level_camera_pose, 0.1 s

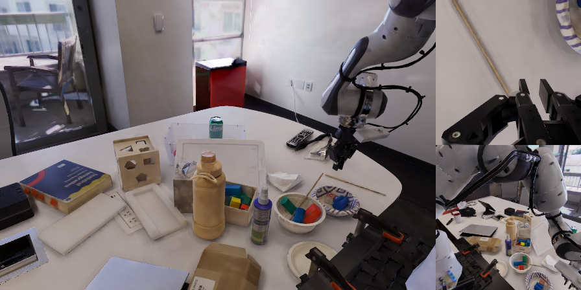R 457 573 916, -5 100 -6, -89 -7 -45, 20. Camera 650, 1 48 88, 100 -3 0
R614643479495600494411493455020

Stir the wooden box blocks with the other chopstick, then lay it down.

R609634471493599486401491490019
